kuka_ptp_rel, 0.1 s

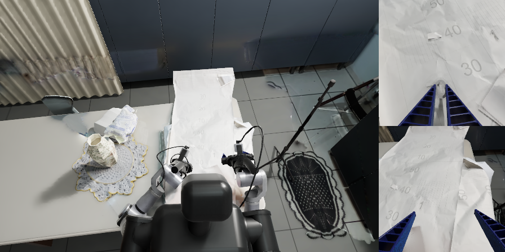R joints -12 -7 -7 -138 -14 88 -92, 441 -215 142, 80 13 -59, 14 -99 -3, 103. L joints -26 22 -30 -115 13 76 68, 441 47 39, 62 -29 -73, -43 -90 -1, 19. Camera -132 12 1323, 54 1 -84, -2 -100 -3

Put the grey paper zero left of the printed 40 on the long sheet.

L: PTP_REL {A1 0.12, A2 0.05, A3 -0.06, A4 -0.02, A5 0.00, A6 -0.05, A7 0.00}
L: GRIP(12.6)
